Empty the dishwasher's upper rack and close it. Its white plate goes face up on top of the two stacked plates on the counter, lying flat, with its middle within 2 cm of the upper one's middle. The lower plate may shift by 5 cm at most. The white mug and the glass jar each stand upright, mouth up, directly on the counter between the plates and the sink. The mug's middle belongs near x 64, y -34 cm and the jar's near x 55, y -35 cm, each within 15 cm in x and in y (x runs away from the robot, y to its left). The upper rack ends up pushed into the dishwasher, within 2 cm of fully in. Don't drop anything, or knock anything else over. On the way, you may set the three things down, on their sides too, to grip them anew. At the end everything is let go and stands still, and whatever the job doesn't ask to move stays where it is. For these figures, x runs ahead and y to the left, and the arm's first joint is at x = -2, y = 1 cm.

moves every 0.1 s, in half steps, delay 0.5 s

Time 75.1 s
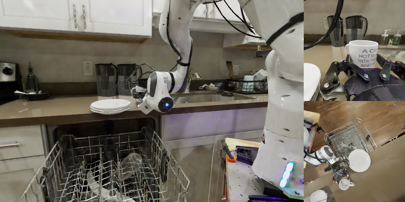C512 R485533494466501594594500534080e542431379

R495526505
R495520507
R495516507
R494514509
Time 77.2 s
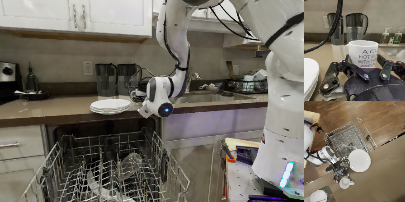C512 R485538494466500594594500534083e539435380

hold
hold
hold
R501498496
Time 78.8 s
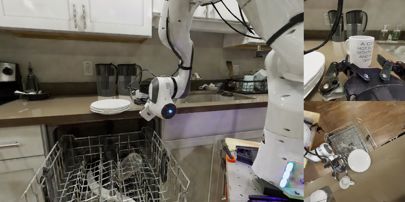C512 R488540485467504594594501533083e541432377

R526488419493532514500
R523486436496526509500
R522488428494528509500
R527490425492534512500
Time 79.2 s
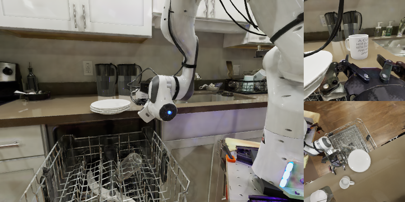C512 R491540472474507596596508525083e544427372

R526488441495528507500
R516494433494528509500
R513502428492534512500
R511498447495528507500
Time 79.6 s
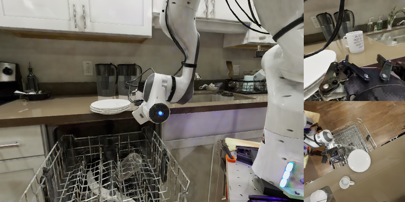C512 R493541461486512598598518511083e545425368

R494508444494528509500
R486522444492532510500
R487522456493528508500
R476536454493528508500
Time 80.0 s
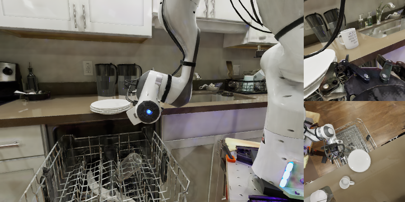C512 R495543451500519598596526495083e546424365

R470548453493530508500
R470550457493528506500
R466556454493530508500
R465562452493534508500
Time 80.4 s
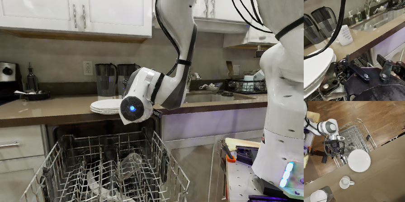C512 R495546441512527595592533479083e545424363

R468556456493532508500
R466560454493532508500
R467562450494534509500
R472558455494532509500
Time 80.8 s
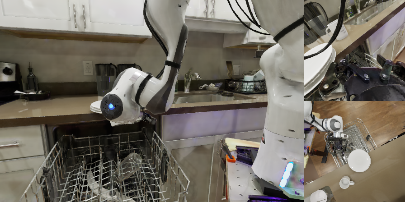C512 R490552434522536591586538464083e541428362

R472560453494534509500
R471564451492536510500
R474560456493534508500
R472564453491536508500
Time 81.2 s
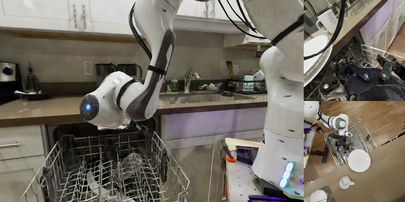C512 R484560426532545584577540450083e535434362

R471568449490538508500
R476562454491534506500
R473570461490536508500e460572502
R470578463488540511500e459580509
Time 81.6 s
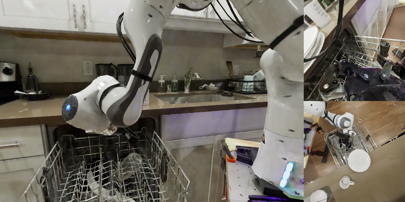C512 R478568418539553575565542436083e529440362

R478566474491532506500
R475570489491532508500
R477572499490530508500
R478572501488530509500
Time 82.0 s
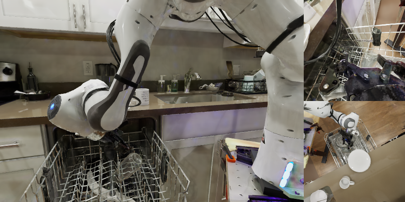C512 R472576411545562564551541424083e525447364

R486558501491522504500
R490554500493520504500
R491550496494518501500
R492548493494516501500
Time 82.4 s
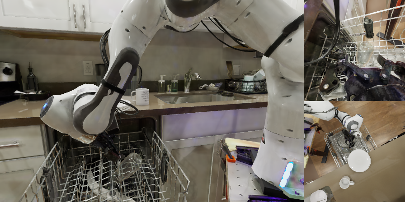C512 R467583407550569552535539415083e522454366

R494544493494514501500
R497542495496512501500
R501536494496510499500
R500536492496510499500
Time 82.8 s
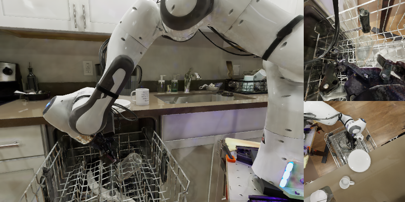C512 R464589409551575543523536410083e520460370

R500536492496510499500
R500536492496510499500
R504532491498508498500
R508528490497506497500
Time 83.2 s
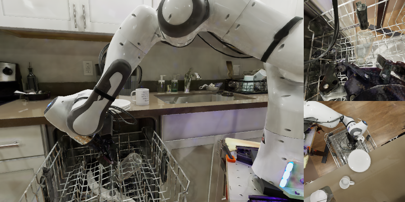C512 R462593410551577538517534408083e519464372

R510524488499506496500
R512522487499504496500
R512520487499504496500
R512520487499504494500
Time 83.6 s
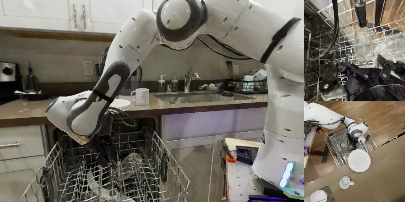C512 R460595411550579535513533407083e519466373

R510518490
R507512492
R505502497
R503494497
